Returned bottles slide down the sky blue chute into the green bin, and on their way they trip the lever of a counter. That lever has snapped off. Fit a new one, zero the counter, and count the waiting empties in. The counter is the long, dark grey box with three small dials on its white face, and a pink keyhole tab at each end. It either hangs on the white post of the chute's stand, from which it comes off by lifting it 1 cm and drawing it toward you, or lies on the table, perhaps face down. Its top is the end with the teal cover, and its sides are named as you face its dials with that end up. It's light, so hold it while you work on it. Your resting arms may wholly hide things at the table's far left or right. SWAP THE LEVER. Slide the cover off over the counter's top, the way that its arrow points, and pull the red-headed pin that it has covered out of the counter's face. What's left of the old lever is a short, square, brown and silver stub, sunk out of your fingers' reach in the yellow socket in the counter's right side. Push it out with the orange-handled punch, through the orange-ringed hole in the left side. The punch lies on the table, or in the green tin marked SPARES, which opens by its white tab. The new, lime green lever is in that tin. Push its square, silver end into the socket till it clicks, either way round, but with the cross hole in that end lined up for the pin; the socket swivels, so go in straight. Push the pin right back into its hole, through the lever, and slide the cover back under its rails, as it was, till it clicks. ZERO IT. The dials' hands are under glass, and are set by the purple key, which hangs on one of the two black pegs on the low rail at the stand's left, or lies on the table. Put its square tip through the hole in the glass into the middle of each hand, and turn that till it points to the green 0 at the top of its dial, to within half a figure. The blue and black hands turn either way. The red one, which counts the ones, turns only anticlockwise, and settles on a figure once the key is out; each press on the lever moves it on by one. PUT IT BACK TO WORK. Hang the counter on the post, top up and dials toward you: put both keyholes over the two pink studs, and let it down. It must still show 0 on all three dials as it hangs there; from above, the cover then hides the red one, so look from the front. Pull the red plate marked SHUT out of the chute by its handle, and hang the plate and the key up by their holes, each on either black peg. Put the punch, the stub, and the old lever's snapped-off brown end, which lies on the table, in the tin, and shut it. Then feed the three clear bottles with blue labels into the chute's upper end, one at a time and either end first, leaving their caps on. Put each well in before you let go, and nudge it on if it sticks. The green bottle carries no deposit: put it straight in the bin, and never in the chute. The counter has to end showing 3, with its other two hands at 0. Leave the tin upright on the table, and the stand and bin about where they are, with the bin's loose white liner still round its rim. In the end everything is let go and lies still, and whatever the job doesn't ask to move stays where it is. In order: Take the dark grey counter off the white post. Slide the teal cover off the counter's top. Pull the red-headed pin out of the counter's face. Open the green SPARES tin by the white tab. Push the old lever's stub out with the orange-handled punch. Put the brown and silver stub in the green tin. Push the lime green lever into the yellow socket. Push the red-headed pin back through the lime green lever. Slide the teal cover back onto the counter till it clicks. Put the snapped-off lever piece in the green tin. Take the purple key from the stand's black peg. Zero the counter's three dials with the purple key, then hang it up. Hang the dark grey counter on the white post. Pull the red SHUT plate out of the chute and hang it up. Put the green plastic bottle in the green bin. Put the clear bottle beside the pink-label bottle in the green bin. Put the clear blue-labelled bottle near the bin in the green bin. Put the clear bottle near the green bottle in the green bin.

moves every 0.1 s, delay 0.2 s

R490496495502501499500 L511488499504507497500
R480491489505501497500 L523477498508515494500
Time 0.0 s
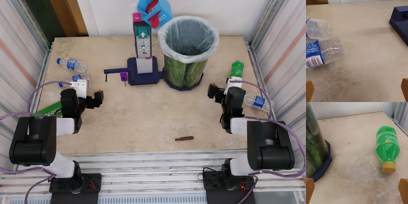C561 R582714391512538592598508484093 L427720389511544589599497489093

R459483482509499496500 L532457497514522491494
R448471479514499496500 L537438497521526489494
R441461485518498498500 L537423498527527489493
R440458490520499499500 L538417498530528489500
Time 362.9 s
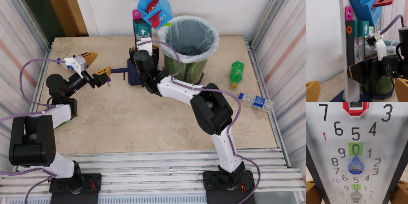C561 R491685424491519598600500509068 L454669390574484565566499425078

R500514501498499498491
R500521500496499496491
R500523499495499495494
R500524499495499495500
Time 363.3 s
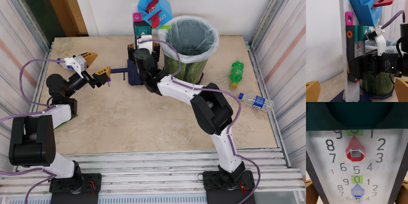C561 R491681425491514599600504509075 L454669390574484565566499425078

R500524499495499495500
R500524499495499495500
R500522498495498496500
R501519498496498496500
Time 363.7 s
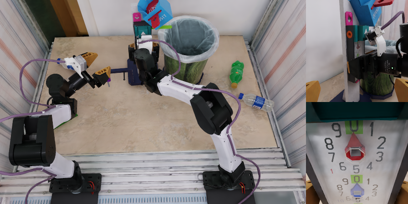C561 R491682425491514599600504509072 L454669390574484565566499425078

R501519498496499496500
R501517498496499496500
R501511499497499498500
R501509499497500498500
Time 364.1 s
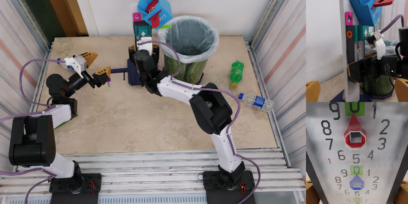C561 R491684425491516598600502509072 L454669390574484565566499425078

R501507500
R500505500
R500504500
R500504500
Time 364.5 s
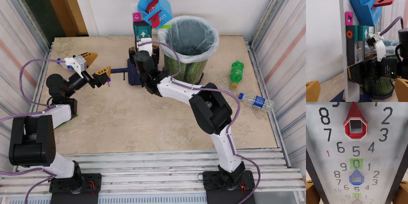C561 R491686424491517598600501509072 L454669390574484565566499425078

R500503500
R500503500
R501503500
R500502500
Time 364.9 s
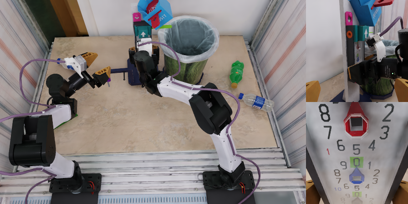C561 R491686424491517598600501509072 L454669390574484565566499425078

R500502501
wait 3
R501501493500500500508
R502501485500500500508
R502495474502500501506
R501475465508500505500
R499451459514500509500
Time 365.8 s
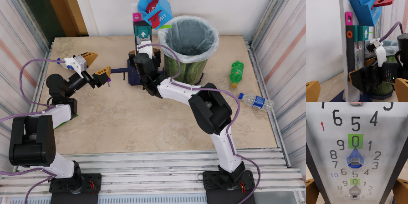C561 R492693423491523597599497510079 L454669390574484565566499425078

R499429455519502513500
R501417456522503515500
R504418457522504515500
R507428463519505513500
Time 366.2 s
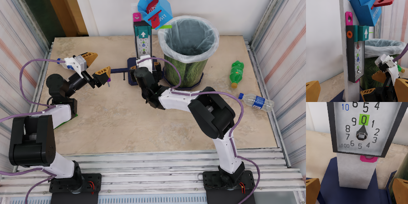C561 R492700410489527596599491514080 L454669390574484565566499425078

R507436469517505512500
R507442480515505512500
R507445488514505512500
R507447493513505513500
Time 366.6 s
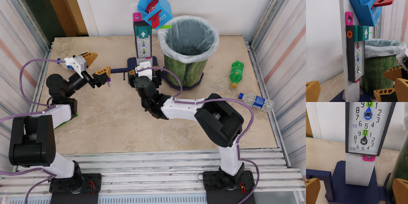C561 R492694400487519597599492514080 L454669390574484565566499425078

R507448494512505513500
R506450493511504512500
R506451493511504512500
R504454494510503511500
